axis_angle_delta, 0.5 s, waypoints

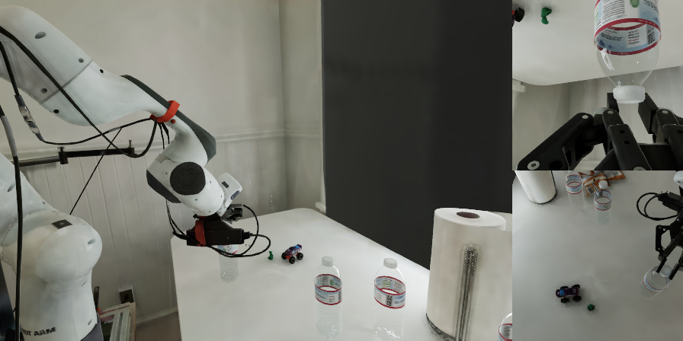R 392 189 220, 39 70 -60, -88 48 -1, 27. Camera 199 -548 521, 38 91 -19, 92 -40 -6

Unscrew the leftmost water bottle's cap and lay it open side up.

position: -3.2 1.0 0.1; rotation: 0.64 -0.23 -0.73 2.2; gripper: 0.0
